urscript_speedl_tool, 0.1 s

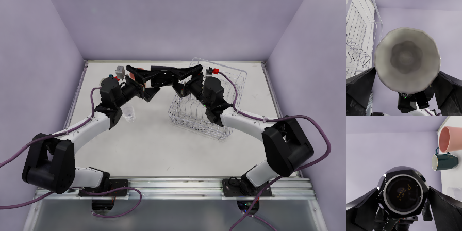R 4 571 501, -60 3 80, 1 100 -2, 75. L -69 575 482, 67 6 74, 2 -100 7, 87. Camera 855, 0 87 49, 100 0 0

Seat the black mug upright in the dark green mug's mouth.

speedl(in_tool([0.000, 0.000, 0.000, 0.00, 0.00, 0.00]), a=5) # right
rq_move(156) # right
speedl(in_tool([0.003, 0.001, 0.030, -0.01, 0.00, 0.03]), a=5) # left
rq_move(0) # left
